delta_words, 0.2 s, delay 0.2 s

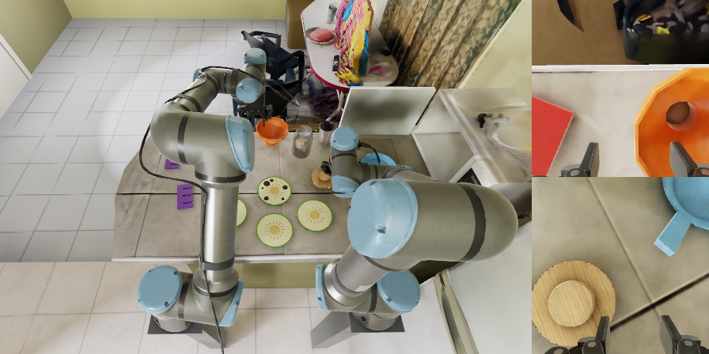R 293 904 625, 22 95 22, 90 -11 -43, 46. L -30 877 881, 1 100 -1, 100 -1 1, 62. Camera 997, 1 82 57, 100 -1 0

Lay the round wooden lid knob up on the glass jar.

R left 34 down 16 away 34 tipnear 11 ccw 11 tipleft 8 close 1 L right 0 open 1
